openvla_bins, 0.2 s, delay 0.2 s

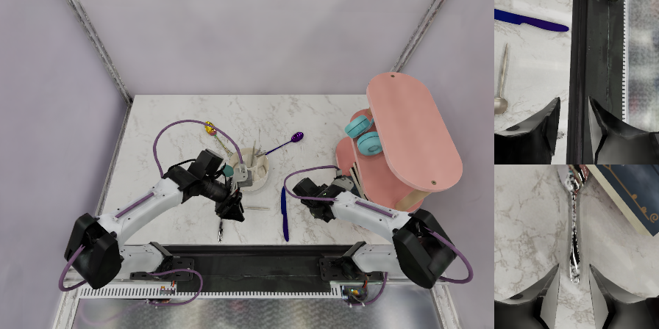R 267 154 962, 41 -1 91, 74 58 -33, 33. L -18 149 831, 81 45 37, 4 59 -81, 30. Camera 956, -1 -50 -87

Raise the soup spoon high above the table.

128 128 128 128 128 128 97 128 117 120 97 125 101 90
